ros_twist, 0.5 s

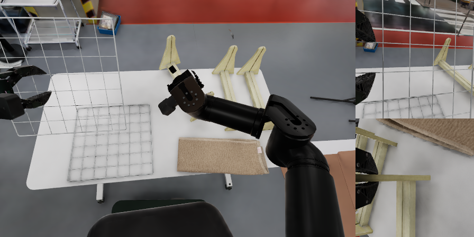R 564 -183 148, 21 -45 -87, 89 45 -1, 12. L 503 351 362, 74 -33 -59, -64 -4 -77, 53. Camera 135 -5 866, 44 -8 -89, -3 -100 7

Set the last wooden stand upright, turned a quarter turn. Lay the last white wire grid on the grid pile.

right_twist: {linear: {x: -0.052, y: -0.025, z: -0.008}, angular: {x: 0.01, y: 0.01, z: -0.33}}
right_gripper: {position: 0.000}
left_twist: {linear: {x: -0.036, y: 0.009, z: -0.099}, angular: {x: -0.02, y: 0.25, z: 0.00}}
left_gripper: {position: 0.030}
